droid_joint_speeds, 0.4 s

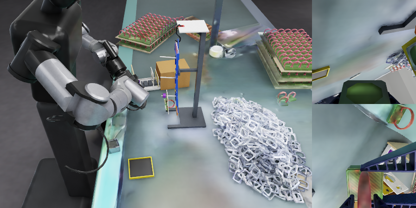R joints -63 -58 77 -110 87 -29 -72, 314 22 146, -2 69 -73, -56 59 58, 22. L joints 3 44 -34 -130 24 36 -65, 311 49 126, 56 -57 -60, 83 42 38, 44. Camera 384 -1032 962, 1 78 -63, 100 -2 -1

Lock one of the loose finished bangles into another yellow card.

[0.00, -0.15, -0.07, -0.09, -0.15, -0.06, -0.11, 0.79, 0.00, 0.00, 0.00, 0.00, 0.00, 0.00, 0.00, 0.70]
